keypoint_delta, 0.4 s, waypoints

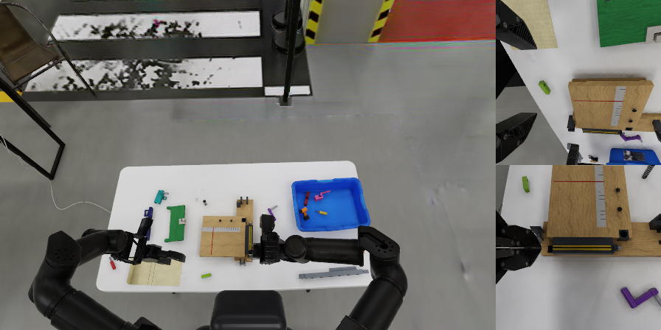R -7 1251 278, -25 96 9, 97 26 -2, 0. L -305 1244 258, 66 75 -6, 75 -66 -3, 93. Camera 1339, -2 87 49, 100 2 0

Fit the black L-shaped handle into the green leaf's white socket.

R499500500500500500500500500 L504483553437583559401505551
